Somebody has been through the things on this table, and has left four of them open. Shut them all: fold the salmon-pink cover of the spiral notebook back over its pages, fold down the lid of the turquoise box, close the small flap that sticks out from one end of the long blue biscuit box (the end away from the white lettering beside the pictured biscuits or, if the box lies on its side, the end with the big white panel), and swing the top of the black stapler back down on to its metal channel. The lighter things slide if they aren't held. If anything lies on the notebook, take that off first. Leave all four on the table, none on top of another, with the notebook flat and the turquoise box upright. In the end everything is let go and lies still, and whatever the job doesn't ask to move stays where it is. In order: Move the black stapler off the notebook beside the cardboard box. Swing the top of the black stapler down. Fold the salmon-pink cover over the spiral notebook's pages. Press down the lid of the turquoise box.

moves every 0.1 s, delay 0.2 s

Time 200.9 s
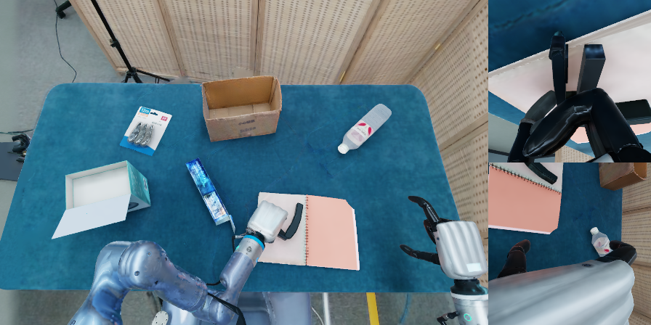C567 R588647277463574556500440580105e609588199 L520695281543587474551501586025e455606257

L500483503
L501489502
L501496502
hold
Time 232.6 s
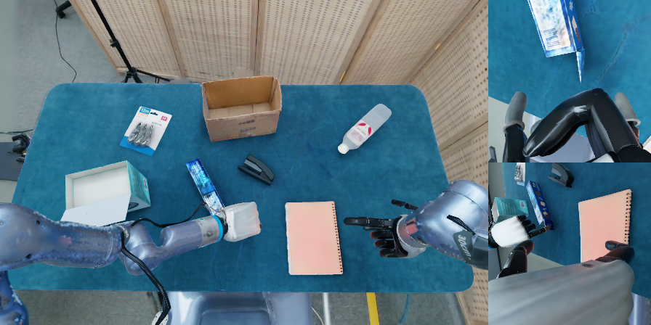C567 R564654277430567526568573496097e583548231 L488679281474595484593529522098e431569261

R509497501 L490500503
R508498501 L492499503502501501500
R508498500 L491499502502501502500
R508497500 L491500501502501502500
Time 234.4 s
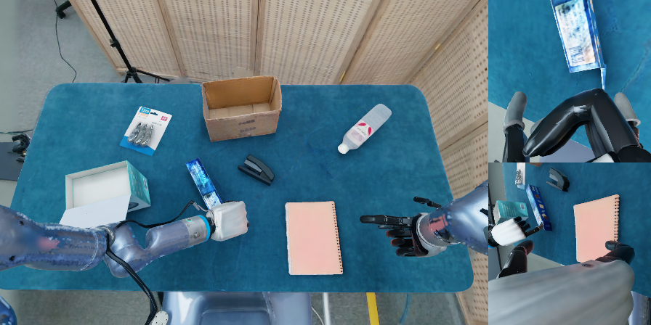C567 R571652277430567527568573496097e585547228 L482680283469595491592532521099e429569261

L499524500
L493516497
L487509494
L484504494
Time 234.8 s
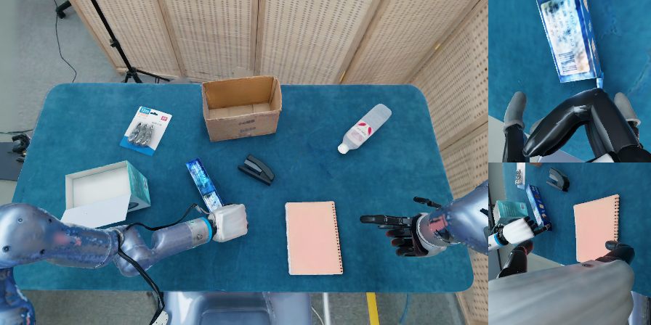C567 R571652277430567527568573496097e585547228 L480689282469595490592532521099e428575262

L483501495
L482500499501500500500
L482500501
L484499505
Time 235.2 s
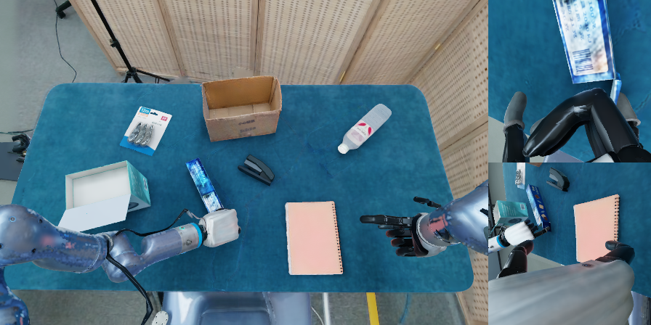C567 R571652277430567527568573496097e585547228 L474690281469595491592532520099e424577262

L485499508
L487499510
L491500510
L498497502
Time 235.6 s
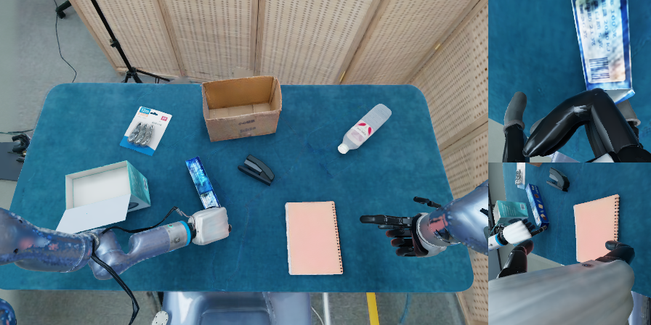C567 R571652277430567527568573496097e585547228 L468690283469595490592532521099e420576261

L503493493
L506487490501499499500
L505483493
L503477496
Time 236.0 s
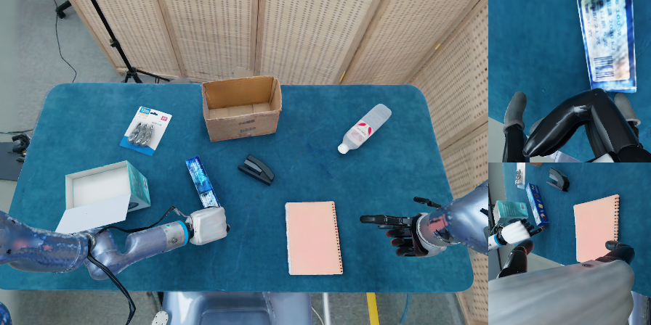C567 R571652277430567527568573496097e585547228 L469687281469595492593532521099e419574260

L502473497
L501483499
L501494500
hold
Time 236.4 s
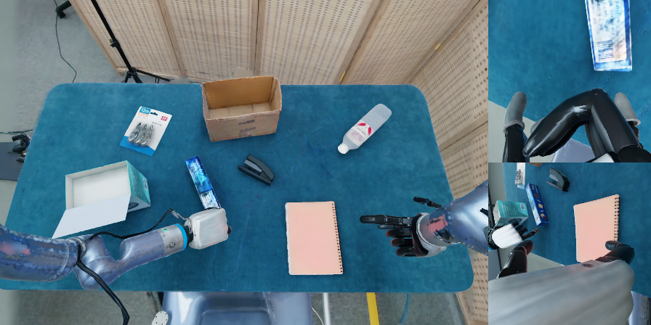C567 R571652277430567527568573496097e585547228 L470679279470595492592531522099e419567259

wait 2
L490487502497499503500
L481475502494499505500
L470468503497501506500
L461469499500502507500
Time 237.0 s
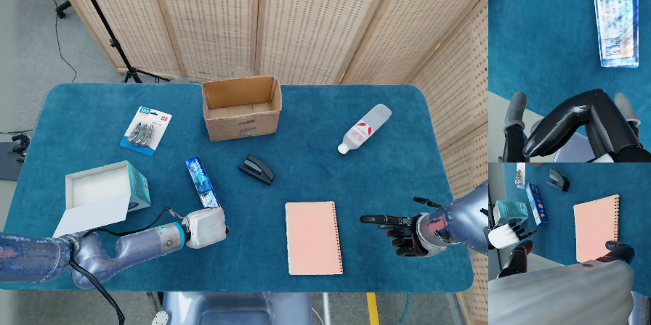C567 R571652277430567527568573496097e585547228 L467674279467593485591535522099e416560255

L460477496502501505500
L465483495504501503500
L469487493504501502500
L468489492505500501500
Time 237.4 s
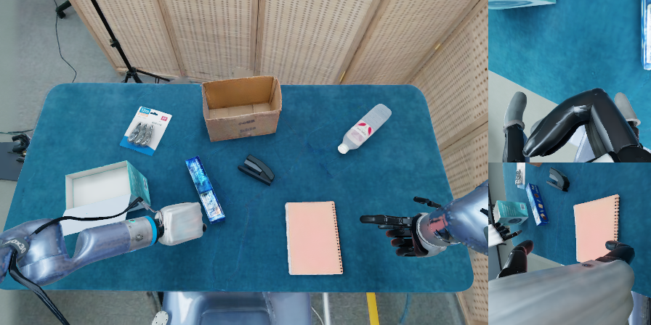C567 R571652277430567527568573496097e585547228 L452664277461591487589541521099e408549244

L467490491506500501500
L467492490505499501500
L468491490507499501500
L467492489508499501500
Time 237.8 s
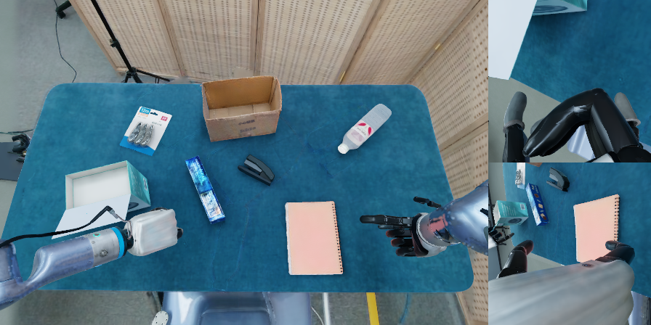C567 R571652277430567527568573496097e585547228 L437659274459591497588540524099e400545234

L468493489506498500500
L468492489506498501500
L467490489508498502500
L469491489507498501500
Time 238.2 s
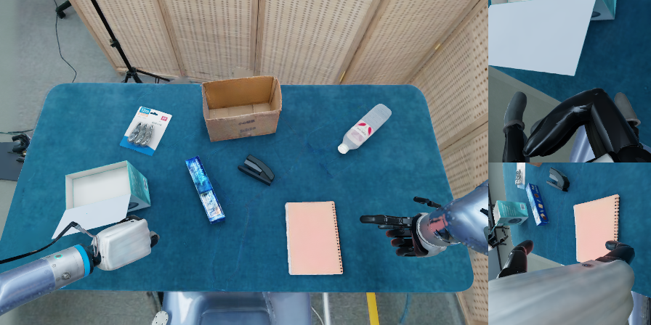C567 R571652277430567527568573496097e585547228 L426656270458591505587539529099e396543227

L469490490506498502500
L471489492506498503500
L475490493505498503500
L480493494504498502500
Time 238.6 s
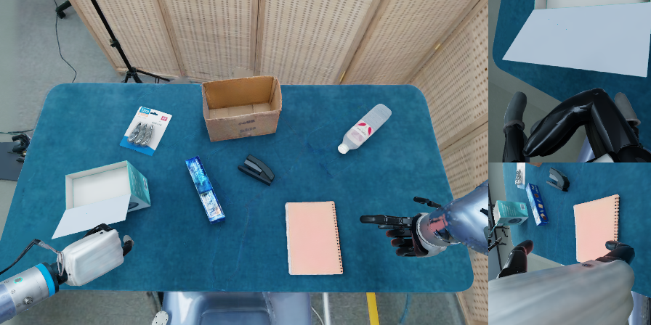C567 R571652277430567527568573496097e585547228 L413652266455588513585539535099e394541220

L484494496502499502500
L487494497501499501500
L490494498502499501500
L491496498
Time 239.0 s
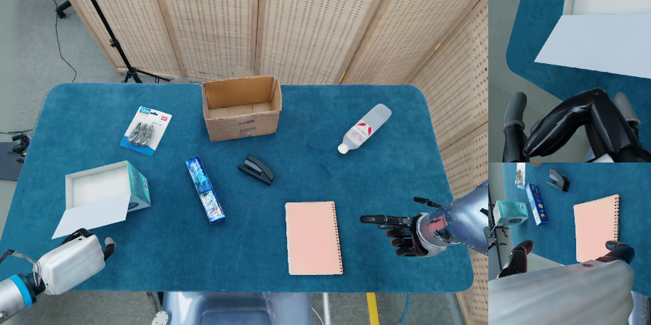C567 R571652277430567527568573496098e585547228 L406649265452586516584539538099e394539216

L492496498501500501500
L492496498501500502500
L493497498
L493497499501499501500
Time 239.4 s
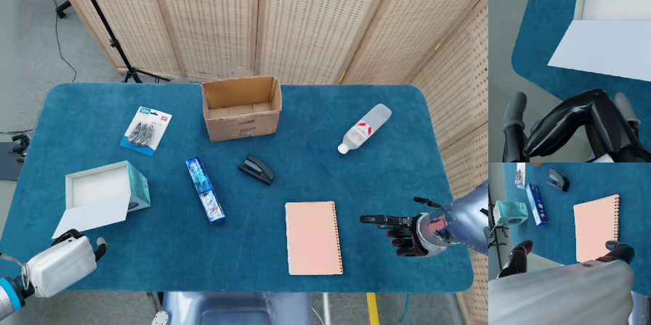C567 R571652277430567527568573496098e585547228 L404647264451586517583540538099e394539215

L495498499
L497499499
L498499499
hold
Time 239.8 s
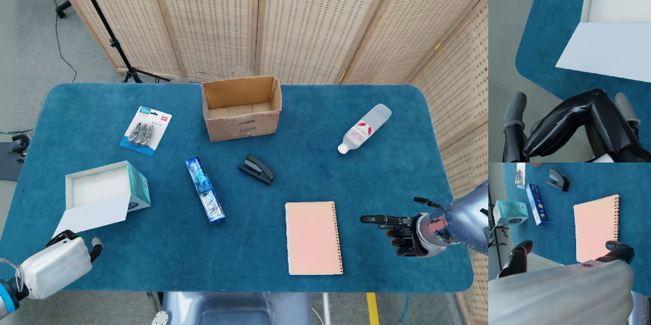C567 R571652277430567527568573496098e585547228 L402646264450585517583540539099e394538215

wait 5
L496505511
L491509522
L493499527
L495487527
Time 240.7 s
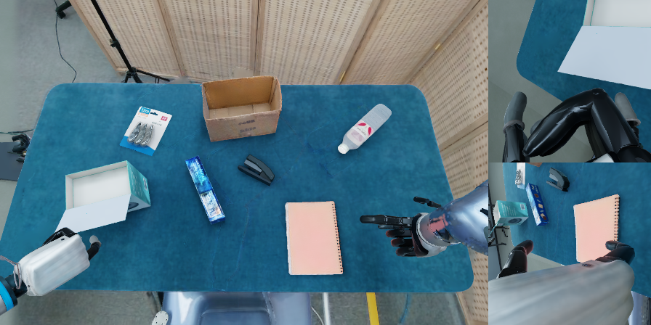C567 R571652277430567527568573496098e585547228 L399648268450585516582541540099e394539216

L494478530
L493475532
L493481535
L493488536501503501500
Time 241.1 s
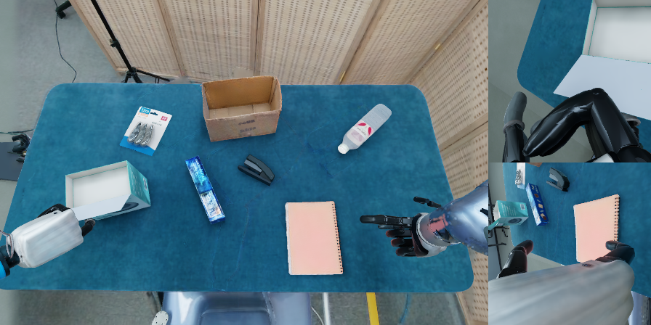C567 R571652277430567527568573496098e585547228 L396640281450585515582540541099e396539219

L498495525
L499502524
L496508530
L497506525
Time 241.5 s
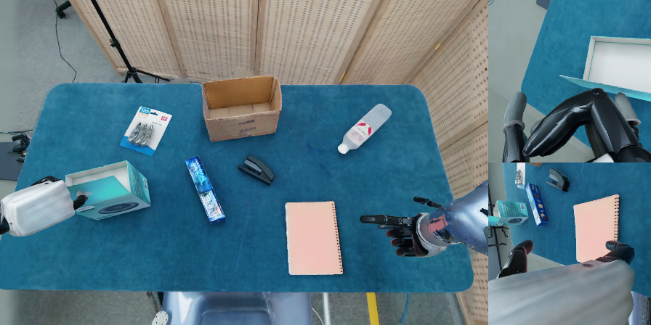C567 R571652277430567527568573496098e585547228 L393638291450585517582541539099e396540222

L499512522
L497520524
L498518518
L499521513
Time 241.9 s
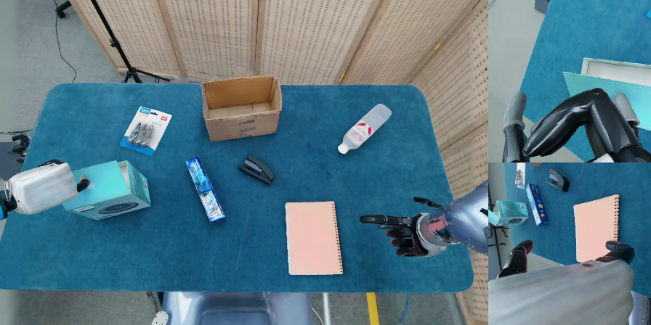C567 R571652277430567527568573496098e585547228 L390644302450585517583541539099e394548231

L499527514
L499525509
L501518505
L501512503
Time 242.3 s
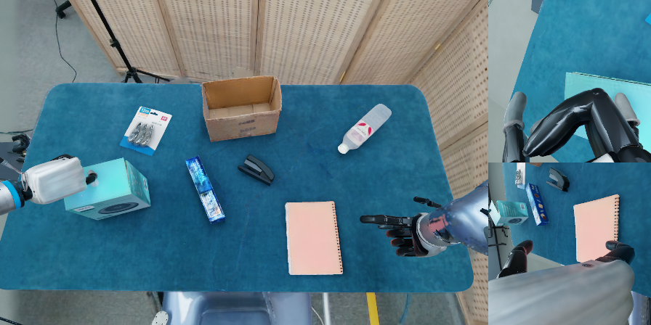C567 R571652277430567527568573496098e585547228 L389652306450585517583541539099e392554236

L502509501
L501497500
L502488498
L501475500
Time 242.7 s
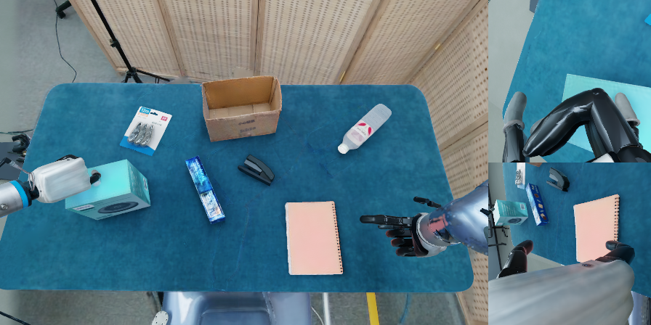C567 R571652277430567527568573496098e585547228 L389653307450585517583540539099e392555236

L502467502
L502479502
L502494501
L501501499
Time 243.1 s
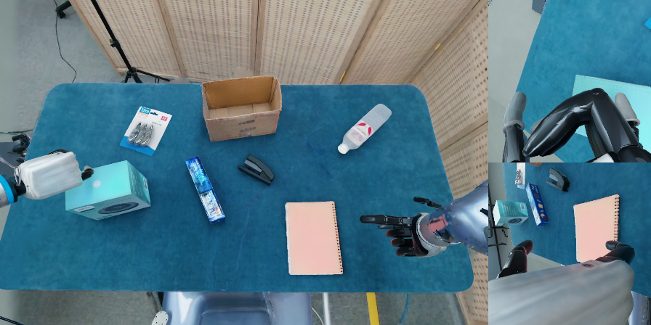C567 R571652277430567527568573496098e585547228 L389644308450585517583540539099e394551234

hold
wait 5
L494497490
L487492481
L481491478
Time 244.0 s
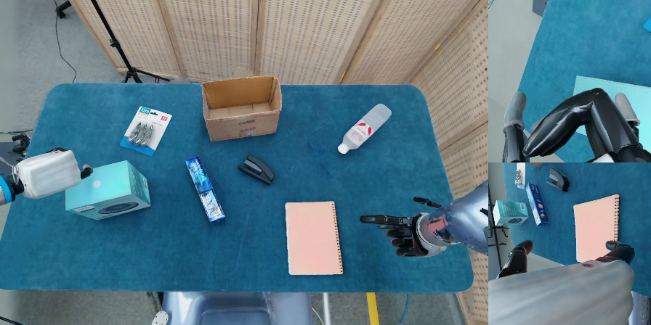C567 R571652277430567527568573496098e585547228 L389644306451585518583540538099e394550233

L484492482
L488494485
L493496492
L494497494
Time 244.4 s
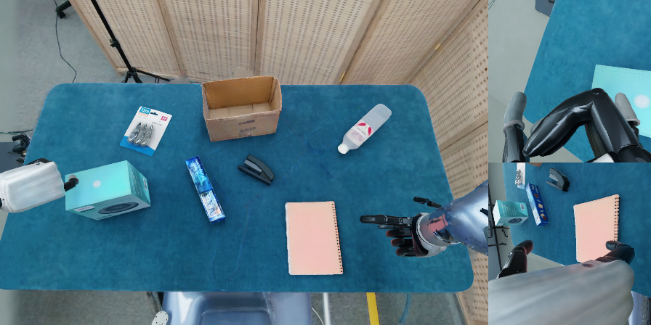C567 R571652277430567527568573496098e585547228 L383641299451585517583540538099e392548229

L494496493
L492496492
L493496494
L493497494
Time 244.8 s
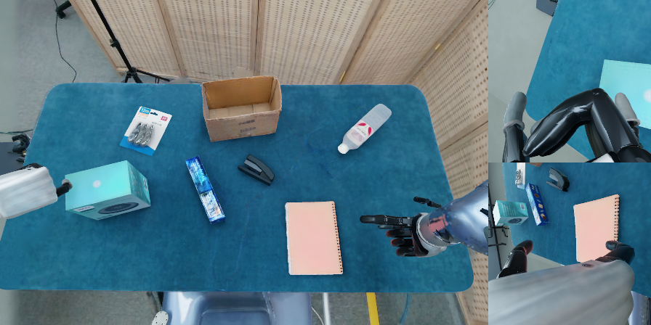C567 R571652277430567527568573496098e585547228 L381639296451585517583540538099e392547228

L494497494
L494497494
L495497496
L497499498
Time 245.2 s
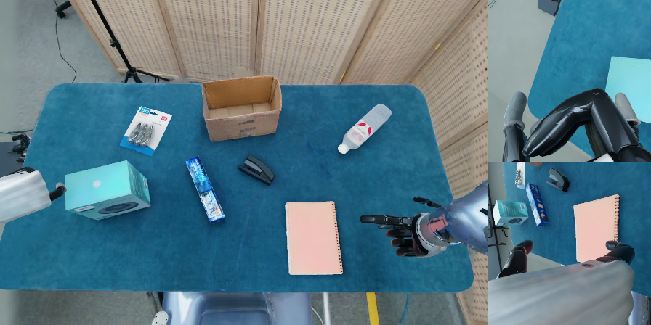C567 R571652277430567527568573496098e585547228 L380638294451585517583540538099e392547227

L497499500
L498499500
hold
hold
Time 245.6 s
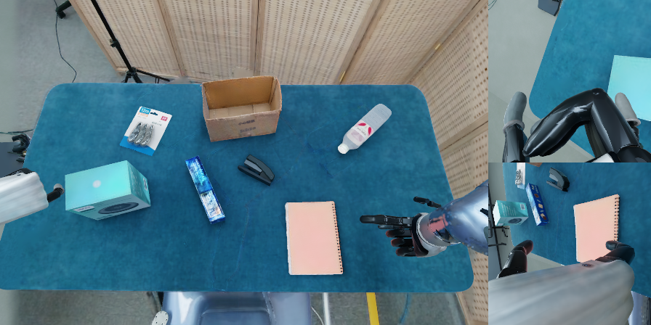C567 R571652277430567527568573496098e585547228 L379638293451585517583540538099e392547226

hold
hold
hold
hold
